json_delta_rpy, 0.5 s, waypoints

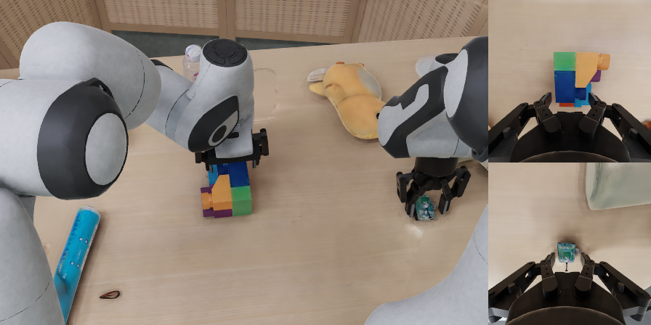R 367 -392 24, -33 1 -94, -2 -100 0, 55. L 494 -22 57, 1 -2 -100, 1 100 -2, 78. Camera -152 37 1078, 53 -7 -84, -13 -99 0

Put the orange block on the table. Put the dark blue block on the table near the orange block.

{"right": {"position": {"x": 30.9, "y": 5.7, "z": 91.9}, "rotation": {"roll": 0.1, "pitch": 0.3, "yaw": 0.1}, "grip": 0.67}, "left": {"position": {"x": -12.7, "y": 14.8, "z": 58.0}, "rotation": {"roll": -3.8, "pitch": 5.2, "yaw": 11.2}, "grip": 0.56}}
